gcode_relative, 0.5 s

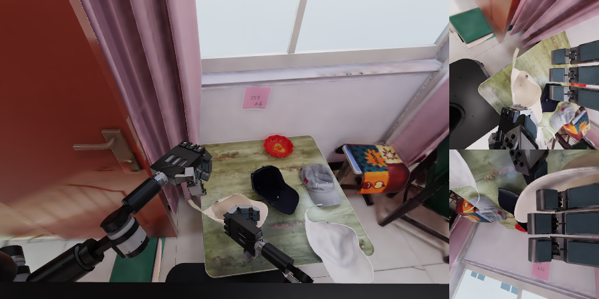R 403 -126 211, 59 -72 -37, -81 -53 -27, 0, tips -114 -75 122, -87 -82 106, -57 -91 105, -34 -107 99. L 436 81 439, -22 -15 -96, 96 12 -23, 55, tips -111 62 134, -117 124 136, -93 143 135, -69 162 127. Base. Camera 43 -2 1076, 66 1 -75, 1 -100 0

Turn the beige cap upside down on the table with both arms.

T1 G91 G1 X5.7 Y-7.1 Z-27.1 A-0.8 B0.5 C0.3 S0.0
T2 G91 G1 X0.0 Y0.0 Z0.0 A0.0 B0.0 C0.0 S54.6
